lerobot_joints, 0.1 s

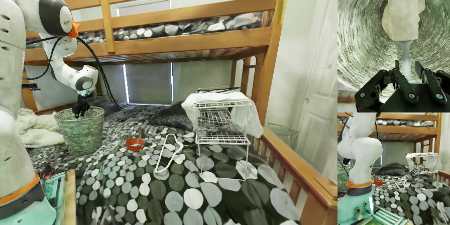R joints 12 16 55 -126 21 144 -86, 176 570 258, -33 34 -88, -72 -70 0, 40. Camera 205 -492 523, 52 81 -29, 83 -55 -4
{"j1.pos": 12.0, "j2.pos": 16.5, "j3.pos": 55.1, "j4.pos": -125.8, "j5.pos": 21.0, "j6.pos": 144.4, "j7.pos": -86.2, "grip.pos": 45}

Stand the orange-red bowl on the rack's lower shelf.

{"j1.pos": 4.9, "j2.pos": 0.0, "j3.pos": 57.5, "j4.pos": -125.0, "j5.pos": 31.8, "j6.pos": 131.5, "j7.pos": -87.8, "grip.pos": 45}
